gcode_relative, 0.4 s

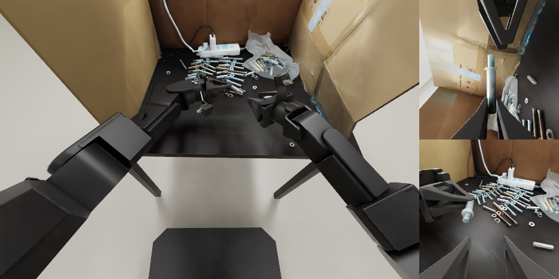R 602 -115 134, 80 51 -32, 53 -85 -2, 39. L 655 -37 131, 21 -98 7, -21 -11 -97, 10. Base. Camera 220 25 555, 50 0 -87, -1 -100 0

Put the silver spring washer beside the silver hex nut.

T1 G91 G1 X-12.5 Y22.5 Z19.3 A1.8 B-4.2 C2.7 S40.2
T2 G91 G1 X0.0 Y0.0 Z0.0 A0.0 B0.0 C0.0 S0.0
